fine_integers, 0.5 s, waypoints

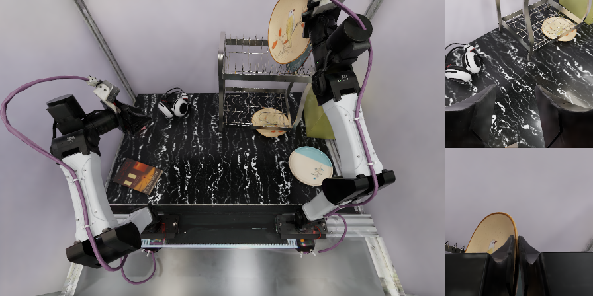R 464 -221 621, 89 15 43, -1 -93 36, 6. L 290 282 383, 75 -62 -21, -64 -77 1, 51. Camera -119 10 853, 51 1 -86, 0 -100 -1
46394,-22122,62094,15163,4476,24783,602,29014,28236,38287,20309,-7188,16338,5060

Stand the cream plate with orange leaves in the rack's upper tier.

52497,-23010,63024,12996,3336,23321,0,29018,28245,38275,20308,-7204,16346,5056
